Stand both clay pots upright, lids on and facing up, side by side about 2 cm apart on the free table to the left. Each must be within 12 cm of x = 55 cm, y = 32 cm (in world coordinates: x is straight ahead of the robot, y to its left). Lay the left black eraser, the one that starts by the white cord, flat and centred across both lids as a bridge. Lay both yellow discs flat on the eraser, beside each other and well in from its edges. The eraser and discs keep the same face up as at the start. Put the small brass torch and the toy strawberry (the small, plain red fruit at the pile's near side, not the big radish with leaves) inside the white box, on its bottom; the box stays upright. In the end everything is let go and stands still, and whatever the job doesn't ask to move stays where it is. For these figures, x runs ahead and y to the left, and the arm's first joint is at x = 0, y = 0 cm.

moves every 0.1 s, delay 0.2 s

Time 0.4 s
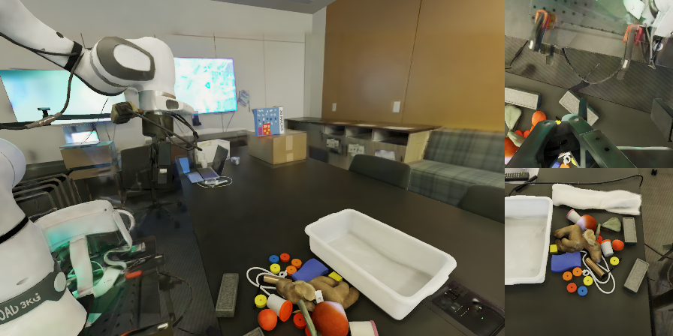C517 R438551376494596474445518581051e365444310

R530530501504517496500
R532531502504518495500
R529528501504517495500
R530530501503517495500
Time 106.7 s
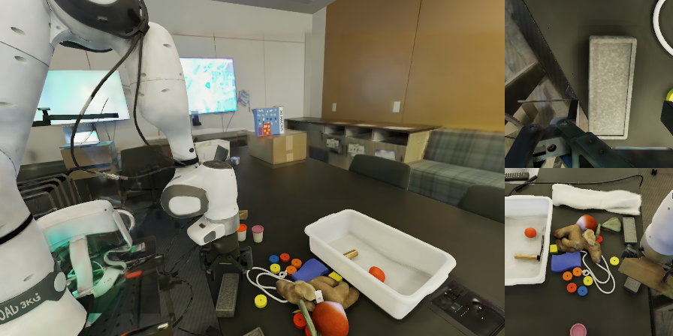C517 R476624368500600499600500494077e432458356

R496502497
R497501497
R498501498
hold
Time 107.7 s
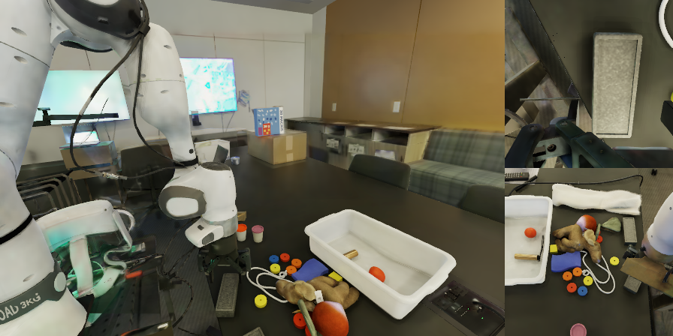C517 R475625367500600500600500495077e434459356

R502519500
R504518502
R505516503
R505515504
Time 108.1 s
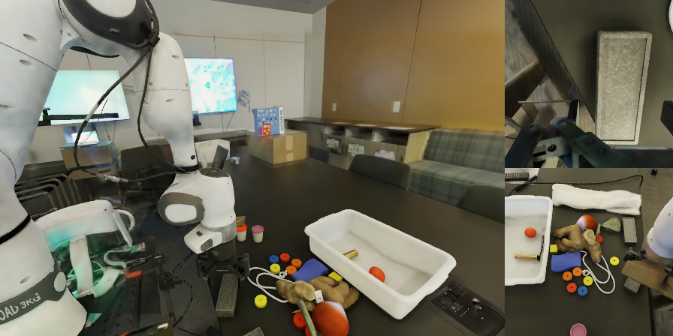C517 R474630366499600499600501495077e437462356

R505514504
R504513503
R504512503
R504512503
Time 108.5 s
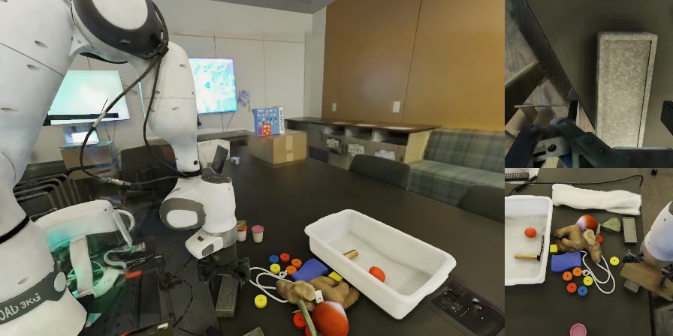C517 R474633366499600499600501495077e440465357

R504511503
R504508503
R504506503
R504503503
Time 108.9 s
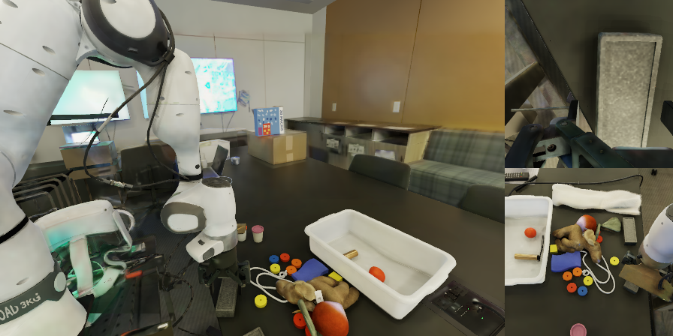C517 R474636366499600499600501495077e442467357

R504502503
R503502503
R503502503
R503502502
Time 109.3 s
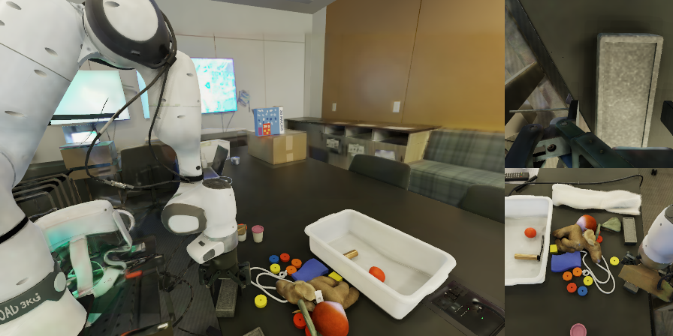C517 R474636366500600499600500495077e443468357

R502502501
hold
hold
hold
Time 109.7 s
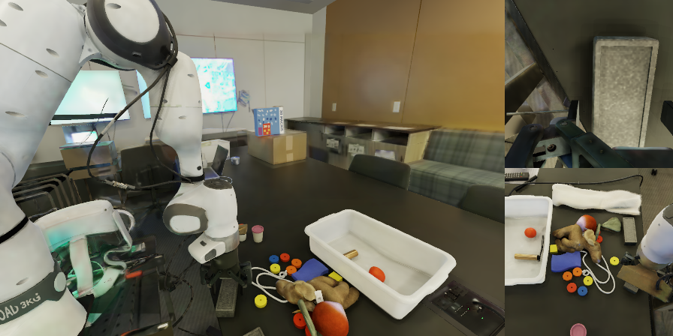C517 R475636367500600499600500495077e443469358

hold
hold
R499499500501500500460
R499499500501500500460
R499499500500500500460
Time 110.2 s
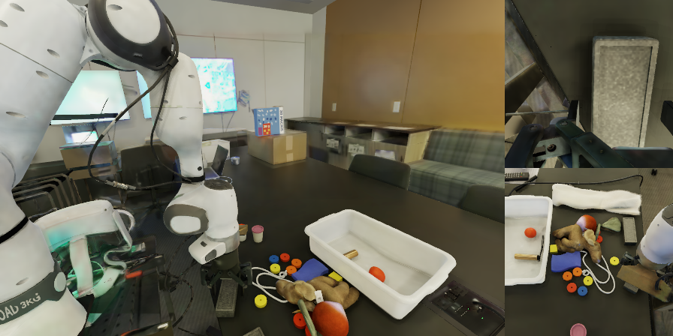C517 R475637367500600500600500495074e444469357

R500499499500500499460
R500499500500500499460
R500499500500500499460
R500499500500500499460
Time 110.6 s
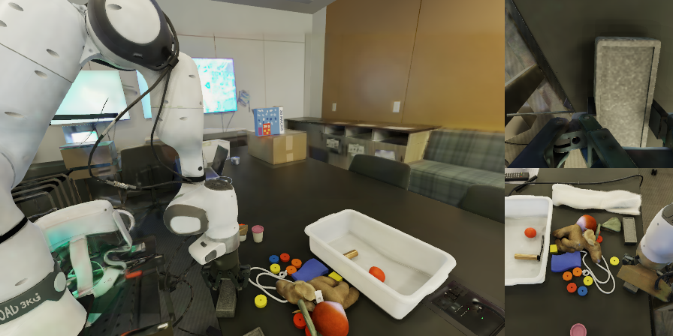C517 R475637367499600500600501494046e444469357

R499499499500500500460
hold
R499499499
hold
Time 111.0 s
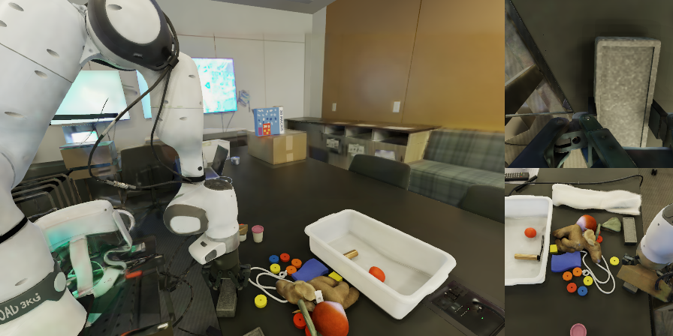C517 R475637367500600500600500494046e443468357

hold
R497485502500499500490
R495470505500498500490
R497466511500490500490
R497465518500483501490
R498471524500477501490
R499477524499475502490
R502481527499474502490
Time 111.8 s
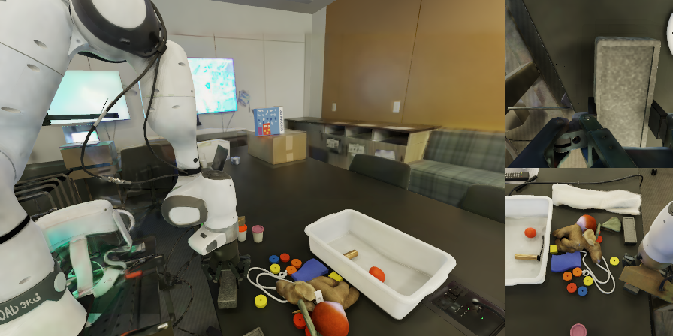C517 R476629371501600501600499507046e437463358

R505483531499474502490
R509483539499474501490
R511483544499475501490
R510486536498481501490
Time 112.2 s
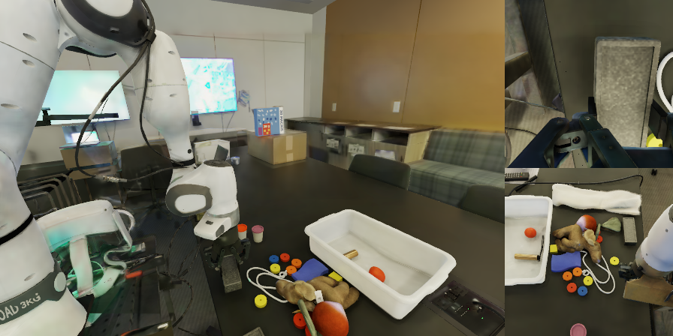C517 R477625380501600501595499532046e432460359

R510487537498481501490
R511487537498480501490
R511488532498482501490
R512488533498481501490
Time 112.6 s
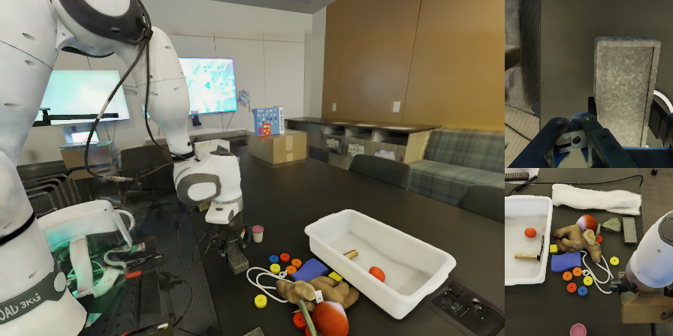C517 R479621392501600502586498550046e429460361

R512489534497478501490
R513489539497476501490
R513489543497476501490
R511493536497481501490
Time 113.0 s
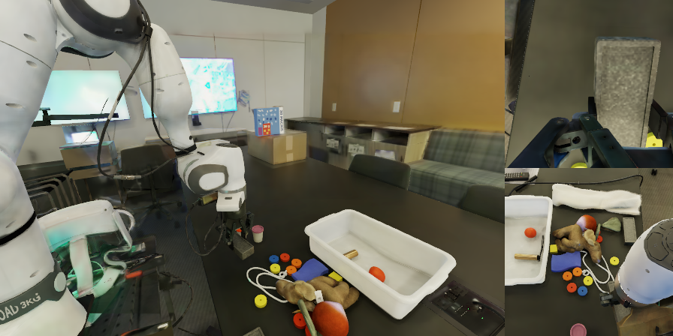C517 R482617403501600503574498567046e428460362

R512495537497481500490
R512497539496480500490
R511499534496483500490
R511500535496481500490
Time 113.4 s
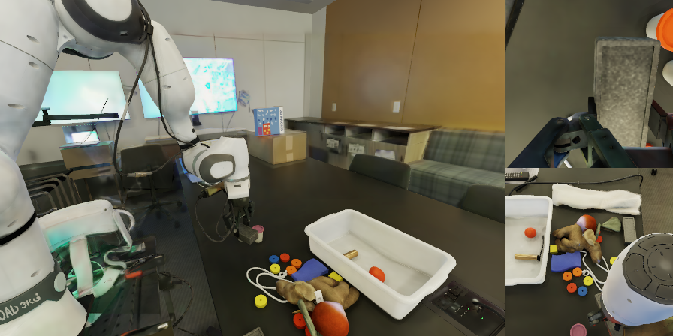C517 R485614414500600503560497580046e428461364

R512501536496478500490
R512503534496475500490
R512505532497474500490
R511513526497478500490
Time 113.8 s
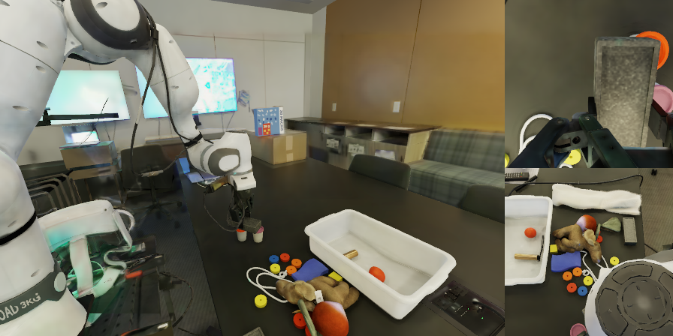C517 R487612425500600503543497590046e429463367

R510519520497484500490
R510522514496488500490
R509522511496491500490
R508519510496493500490
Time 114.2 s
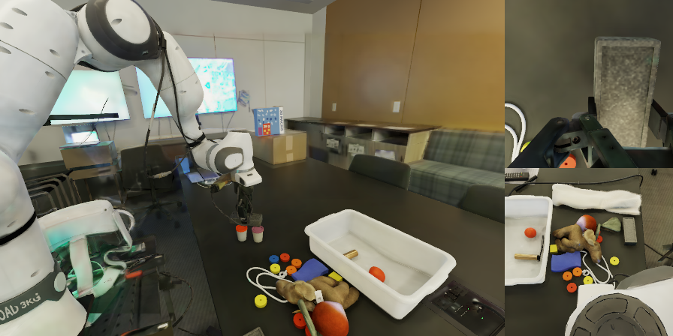C517 R489614432500600503526497597046e431467370

R508515508497494500490
R507513505497496500490
R506512503497497500490
R505513501497497500490
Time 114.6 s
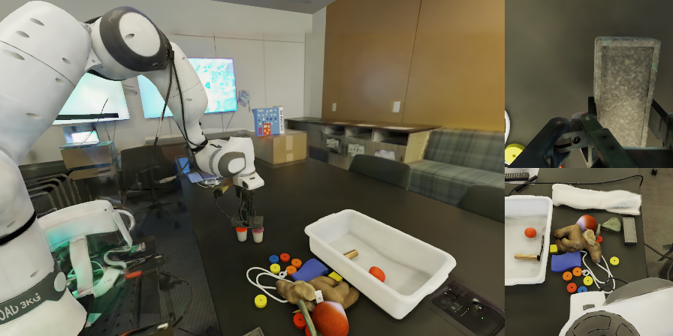C517 R490619434500600502521498598046e433471372

R504512501497498500490
R504511501497498500490
R505508501
R505506501
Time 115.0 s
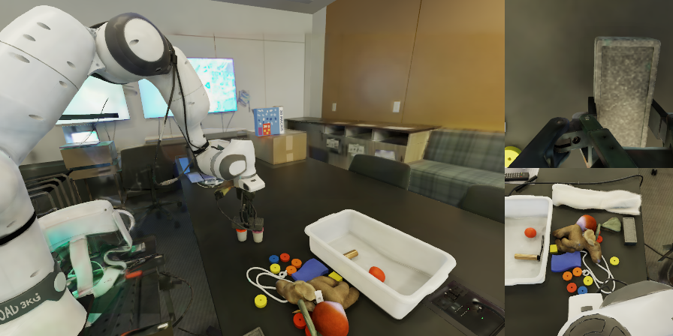C517 R490621434500600502520498598046e433473373

R505505501
R504504500
R503504500
R502503500
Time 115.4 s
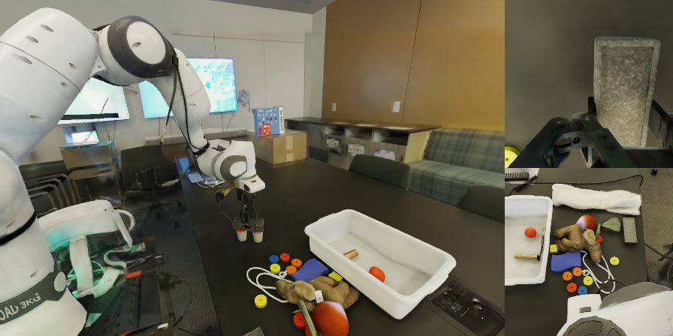C517 R490622434500600501519499598046e434474374

hold
hold
hold
hold
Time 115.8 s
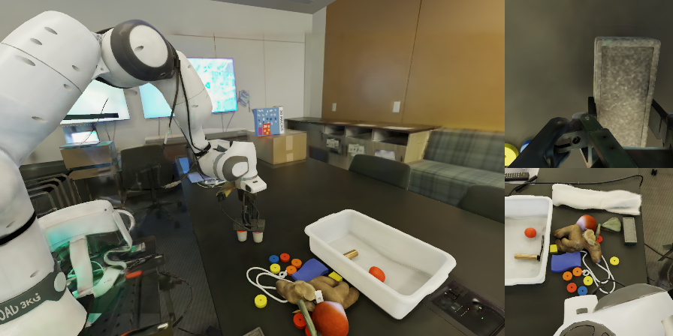C517 R491623434500600500518500598046e434475374

hold
hold
hold
hold
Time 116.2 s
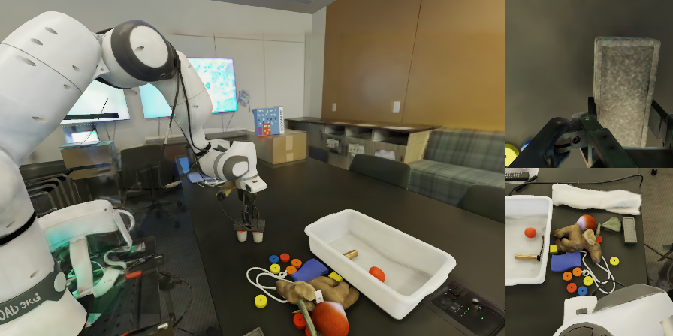C517 R491623434500600499519501598046e435475374

R499499499500500500524
R499499499500500500524
R499499499500500500524
R499499499500500500517
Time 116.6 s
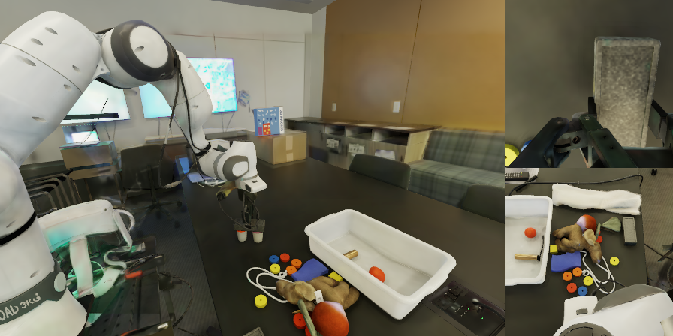C517 R491623435500600499519501598054e435475374

R499499499500500500507
hold
hold
hold
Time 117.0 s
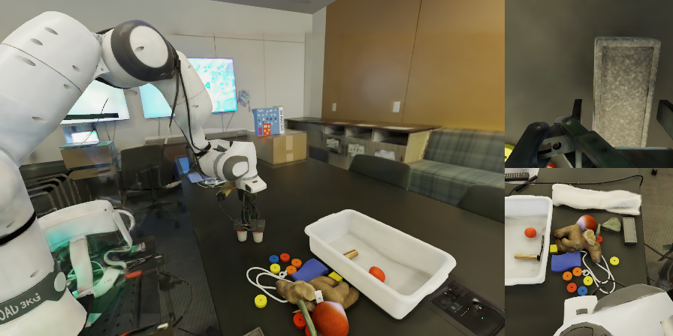C517 R491623434500600499519501598070e434474373

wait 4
R498484497
R497469496
R498465487500493500500
R499466479500485500500
R501478465500482500500
R503489454500482501500
R504497451501484501500
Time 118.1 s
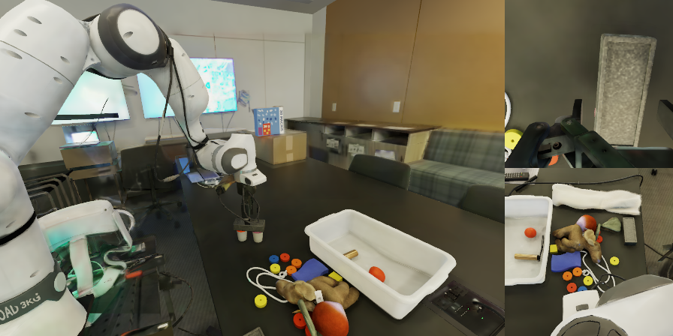C517 R491614431500600499510501599070e433469369

R505501452502485500480
R506502454502486499480
R505502456502487499483
R505502457503485499493
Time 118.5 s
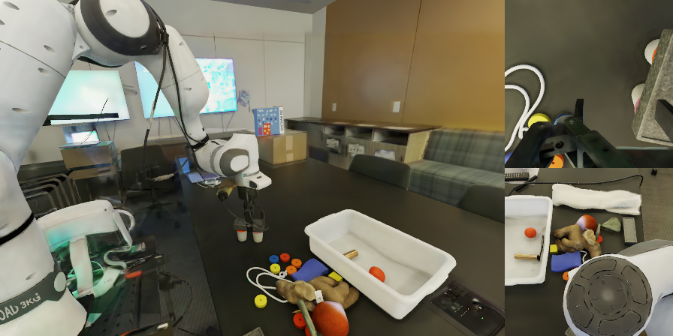C517 R492615415499600498497502600057e434464363

R506502457503484499500
R507501457503484499500
R508501456503483498500
R508501456503483498500
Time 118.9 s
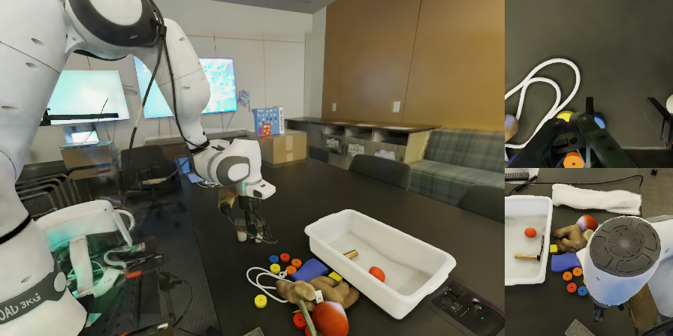C517 R493617401498600498484502599050e437462357

R508501457502483498500
R508501457502485498500
R509501457502486498500
R509501458503488498500
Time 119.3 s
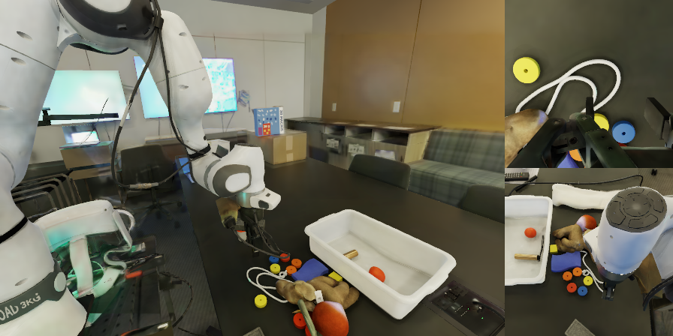C517 R495619387498600498470502595050e440461351

R509502458503487498500
R509502460503486498500
R509502465502486498500
R508501473502488498500
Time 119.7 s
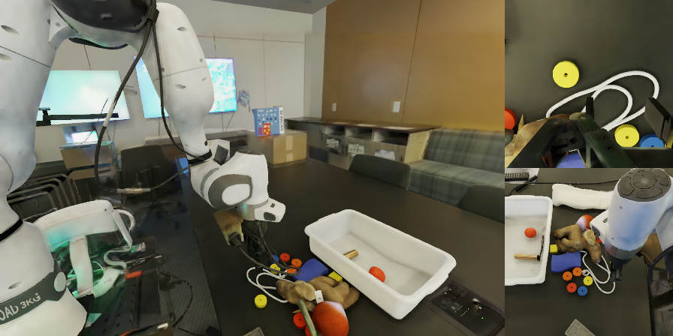C517 R496620375498600498461501592050e442460345

R508503481502489498500
R507505487502489498500
R507507490502490497500
R508508492502491497500
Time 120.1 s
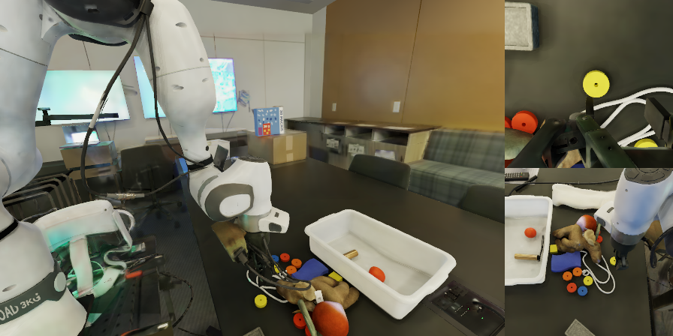C517 R497622365497600498451500587050e444460340

R508510493502492498500
R509510494502492498500
R509509496502493498500
R509510498502495498500
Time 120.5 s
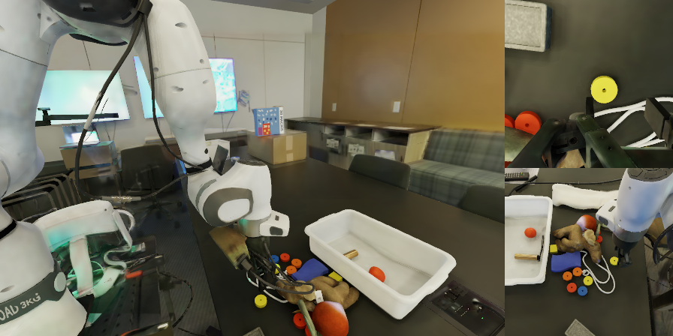C517 R496623362497600498445500584050e445461339

R509512500502497498500
R509510502502497497500
R510509502502497497500
R511507502502498497500
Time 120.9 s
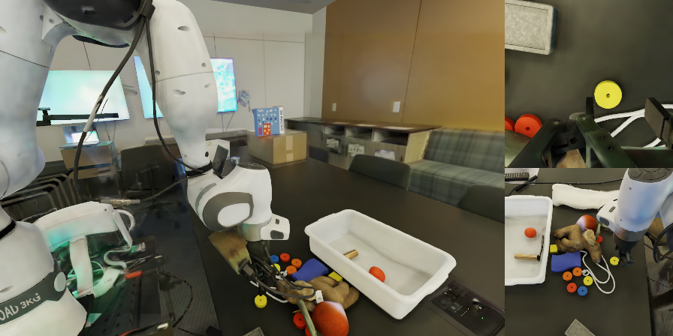C517 R496625361497600498444500583050e446462338

R511505501502498498500
R511504501502498498500
R511504501502498498500
R510504501502498498500
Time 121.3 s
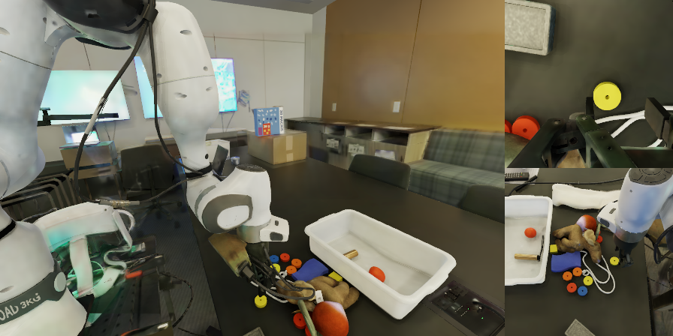C517 R496625362498600498443500582050e447463338

R507504502
R504503502
R502501502
hold
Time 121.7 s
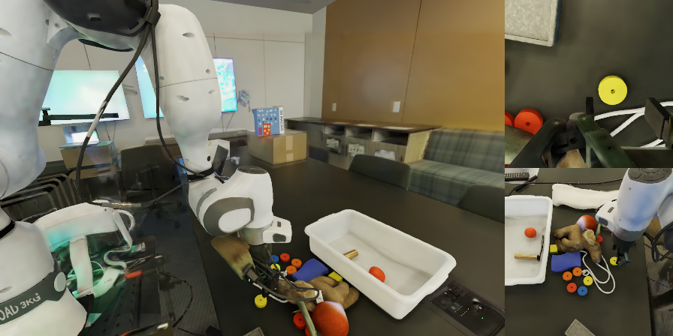C517 R499627362500600500442500581050e448464338

hold
hold
hold
hold
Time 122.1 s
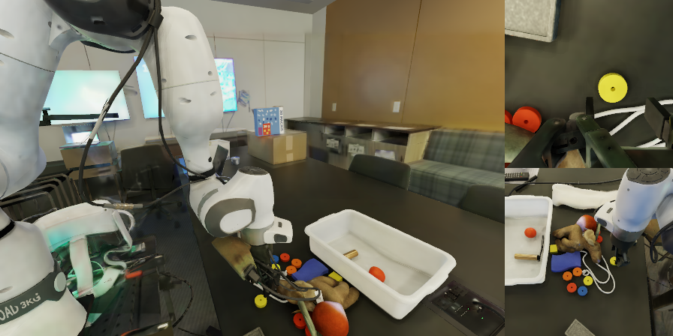C517 R499627362500600500441500581050e449465338

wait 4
R498508499
R498516499
R497522499
R499520499
R501520499
R504518499
R505516499
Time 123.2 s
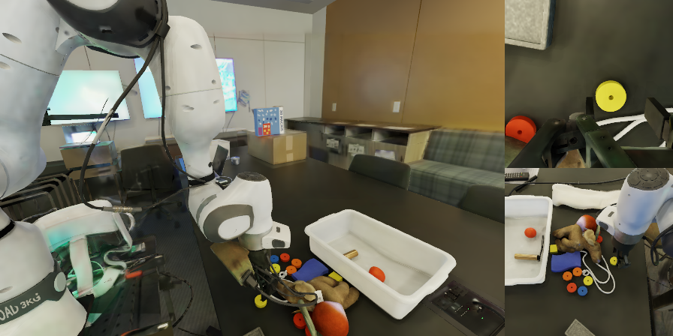C517 R497631362499600501442499581050e451467339

R504516499
R504515499
R504515499
R504515499
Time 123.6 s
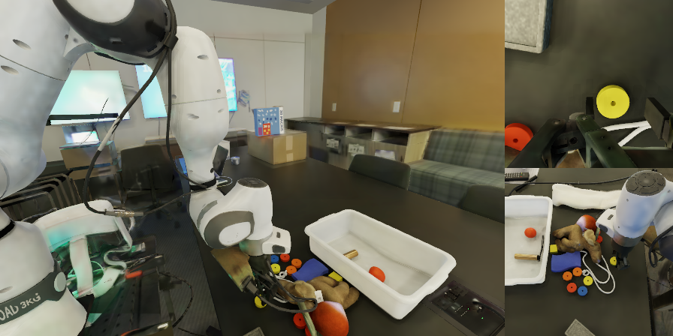C517 R497634362499600501442498581050e454470339

R504513500
R504510500
R503507500
R503505500
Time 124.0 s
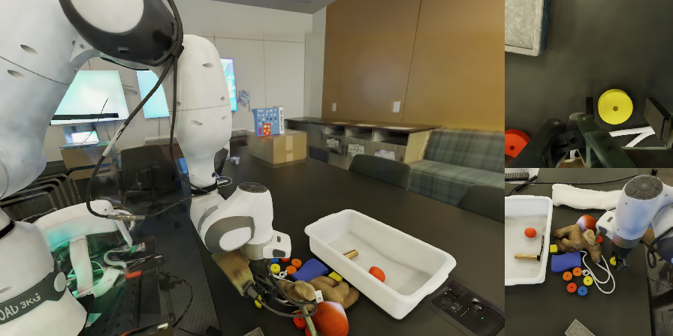C517 R498637362499600501442498582050e455472340

R503505499
R502504500
R501503500
R501502500
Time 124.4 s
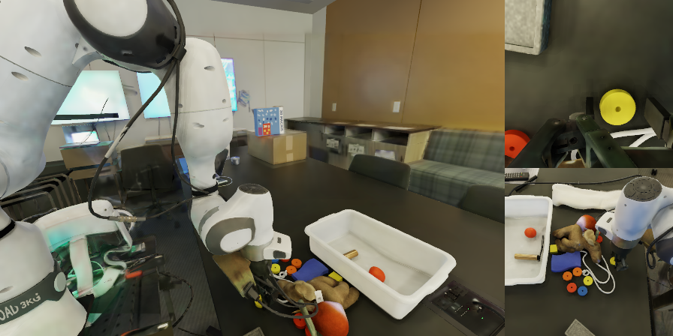C517 R498638362499600501442499581050e455473340

hold
hold
hold
hold
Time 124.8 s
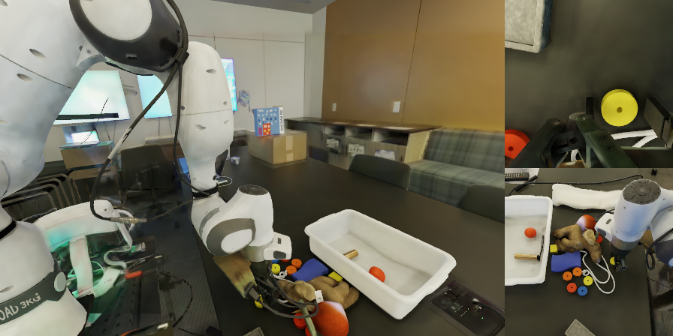C517 R499638361500600500441500581050e456473341

hold
R499499501500501500460
R499499501500500500460
R499499501500500500460
R499499500500500500463
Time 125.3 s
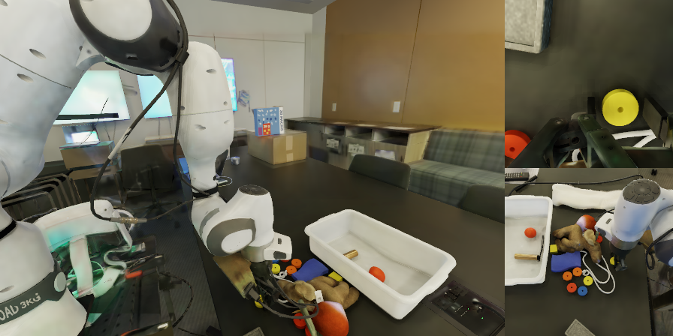C517 R499638362500600500442500581037e456473341

R499499500500500500467
R499499500500500500467
R499499500500500500467
hold
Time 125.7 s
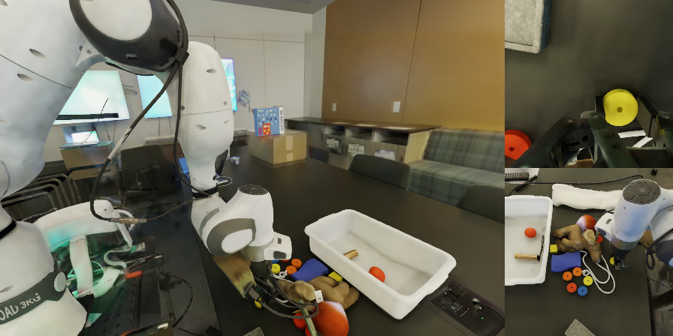C517 R499638362500600500442500581033e455472342

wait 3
R496483503
R493467507
R490461519
R487460530
R485464538
R486475528
R487479529498501502490
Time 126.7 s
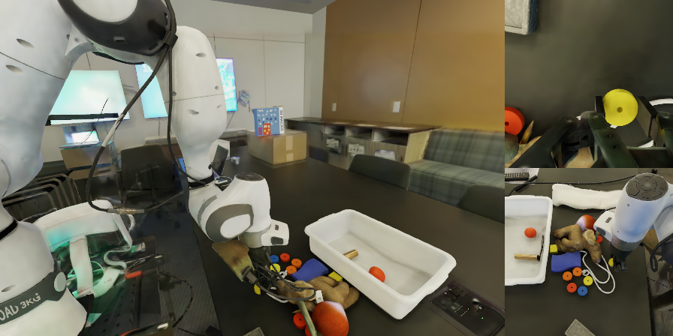C517 R498629370502600501442500581033e450467343

R487482529498502503490
R487481535499502503490
R491484527499502502490
R493483531
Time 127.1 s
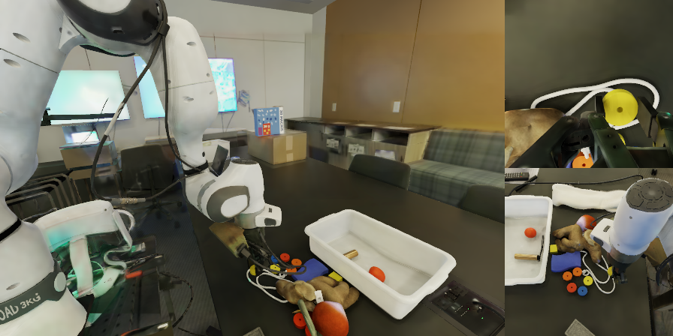C517 R495624380502600501442500581033e445463347

R493483533499502502490
R492482539499502503490
R493485531499501503490
R493484533499501503490
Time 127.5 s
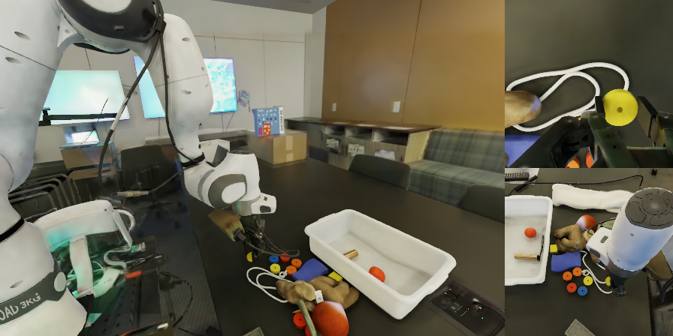C517 R493620390502600501442501581033e441462350

R493484534499502503490
R492482539499502503490
R493485531499502503490
R492485533499502503490
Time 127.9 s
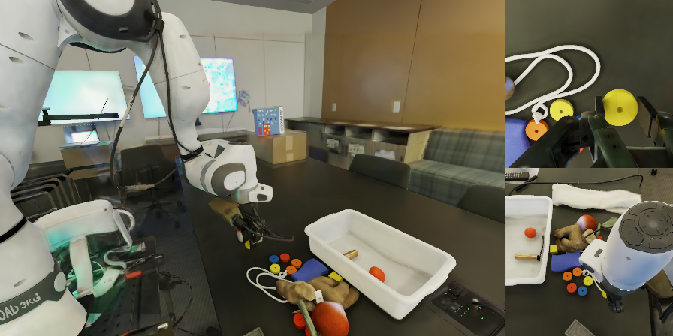C517 R491616401502600501442501581033e438461353

R492485535499502503490
R491483541499502503490
R492486532499501503490
R491488534499501503490
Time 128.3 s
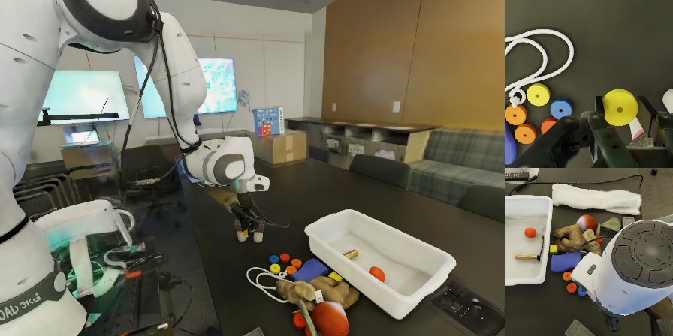C517 R490613412502600501442501582033e436461356

R491489536499502503490
R491490540499502503490
R492493534499502503490
R493505530499502504490
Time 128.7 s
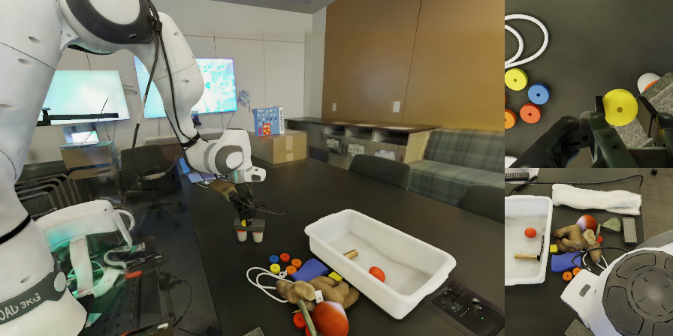C517 R488608422503600501442501582033e433461359

R495514524499502504490
R497520521499502504490
R497521519499501504490
R498519517499501503490
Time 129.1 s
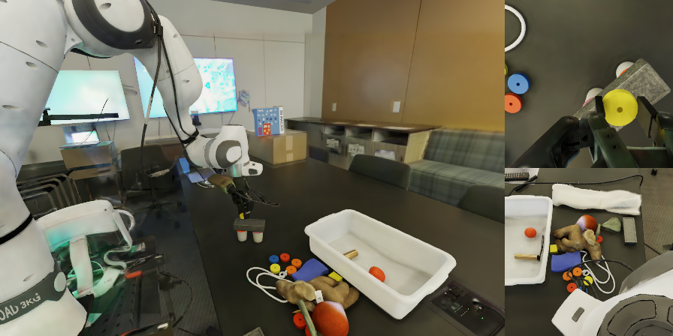C517 R486609430503600501443501582033e433463362

R498515515499501503490
R499511512499501503490
R500511508499501503490
R500511505499502503490
